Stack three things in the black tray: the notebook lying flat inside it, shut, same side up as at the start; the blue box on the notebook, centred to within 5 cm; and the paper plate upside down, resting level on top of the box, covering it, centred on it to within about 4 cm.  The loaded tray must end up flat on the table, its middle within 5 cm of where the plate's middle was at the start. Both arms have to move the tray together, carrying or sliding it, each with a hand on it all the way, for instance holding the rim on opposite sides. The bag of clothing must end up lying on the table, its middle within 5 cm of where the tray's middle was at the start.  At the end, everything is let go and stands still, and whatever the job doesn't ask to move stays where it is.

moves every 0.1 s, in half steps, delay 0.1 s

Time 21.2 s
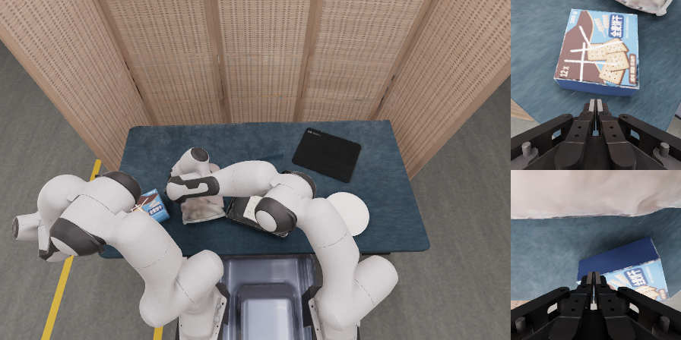C559 R399790395443582496506499400002e521693338 L347790358545582535561501421001e407660318

L501496498
L502496500
L502496500
L502496500
R502508493 L504506501500502500499
R501518489 L505516505498504500499
R499538482 L509534510498508500499
R500556475 L512554514498512500499
R499568471 L512570515498514500499
R497574472 L506580517498516500499
R489558474 L505570519499512502499
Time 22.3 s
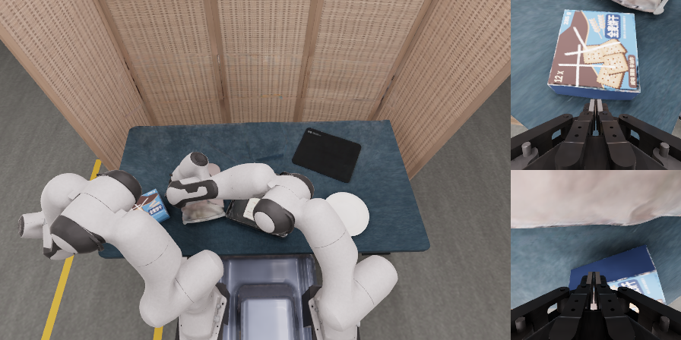C559 R399798391444583495506498400002e519695338 L350796360548581533556500417001e405662320

R482542478 L505556519499508502499
R475522482 L507538521499506504499
R469508485 L511524520
R469502491 L511516518
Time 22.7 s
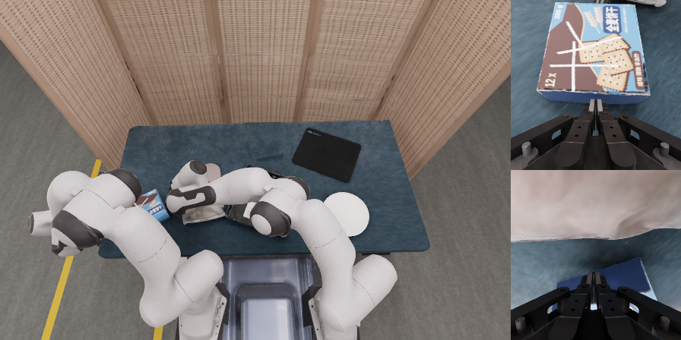C559 R397803387444583494507498400002e517698338 L353801363550581531553500415001e404665323

R472502495 L512514514
R475502498 L511512512
R477502500 L511512510
R479496499 L513506509
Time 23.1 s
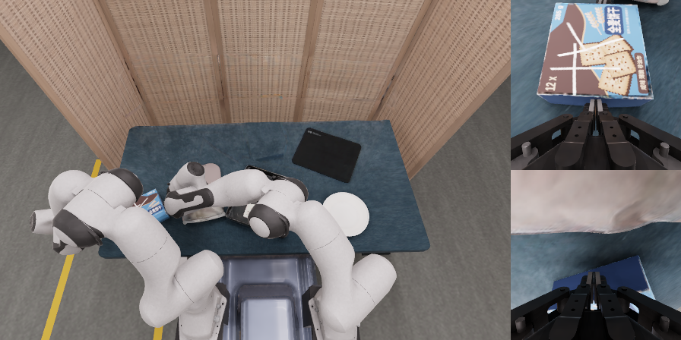C559 R396803386445583495506499400002e516698337 L353801364549581531553500415001e404665324

R479492499 L513502509
R481476499 L515486509
R484462500 L515472511
R485438500 L517448510
R489418499 L523428509
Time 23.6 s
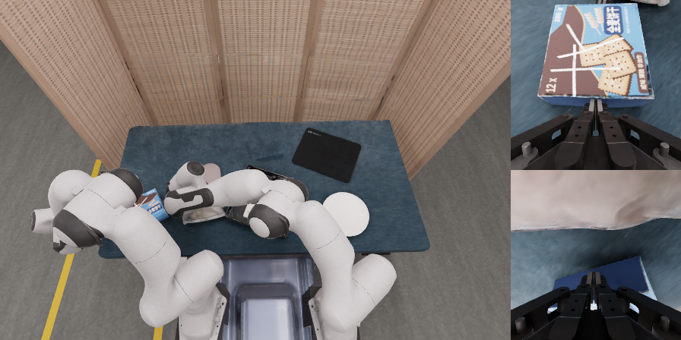C559 R395801388444583496506499400002e516697336 L352799365549581532553502415001e405664322

R495400495 L528412505
R500394492 L535402499
R505406486 L538412496495500497499
R510424481 L540428496495500495499
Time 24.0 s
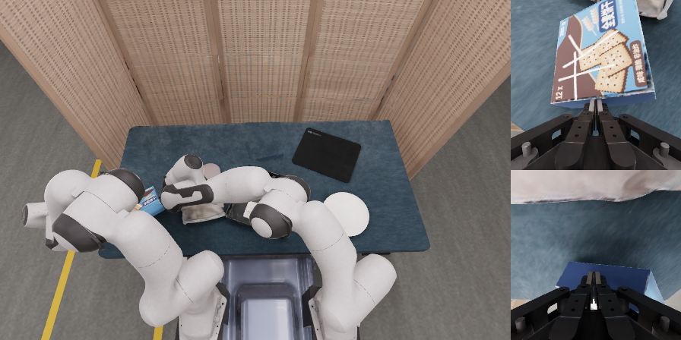C559 R393788390442582498505501400002e518692335 L351787367547582533553503415001e409659319

R511452477 L540456494493500496499
R510474475 L539478492493502496499
R508488475 L537492493493502496499
R504494476 L535498493493502496499
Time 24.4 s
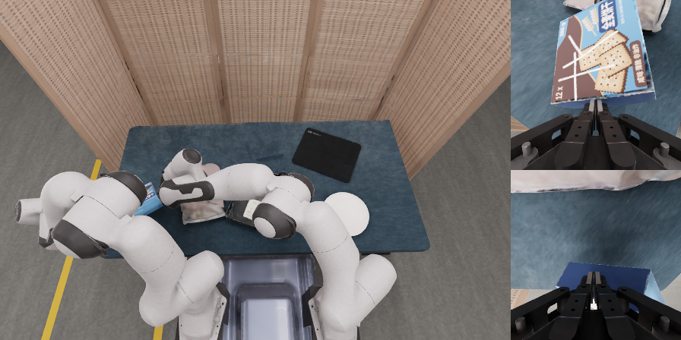C559 R394783390443582498505500400002e519688334 L352782367547582533553504416001e412656315

R501492479 L532498494493502496499
R498488484 L530496495493502496499
R495488489 L529496499
R492488492 L523494502
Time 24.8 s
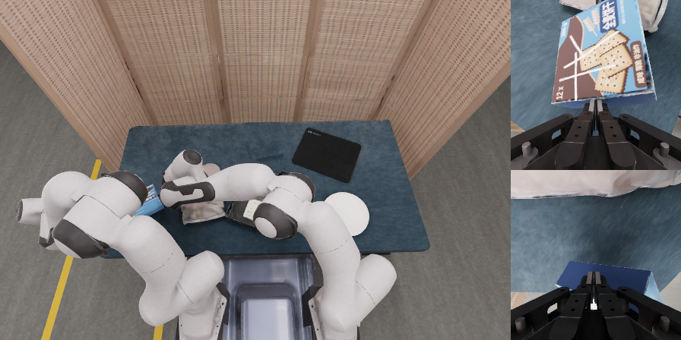C559 R396783388444583497505500400002e520687333 L354782365547583530553501415001e412656315

R489492490 L519496503
R485494489 L517498502
R485496489 L515498502
R483496490 L513498503
